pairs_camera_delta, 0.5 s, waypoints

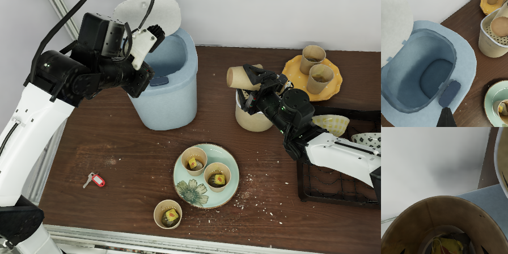R 143 -133 791, -54 -71 45, -17 61 77, 65. L -98 -130 682, 42 -20 89, 72 66 -19, 0. Camera 862, -7 -46 -89

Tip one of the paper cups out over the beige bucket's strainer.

R: position x=-4 y=+11 z=+5 rotation rx=-3.7 ry=-5.6 rz=+4.2 grip=-2 | L: position x=-2 y=-1 z=+1 rotation rx=+0.0 ry=-0.1 rz=-0.1
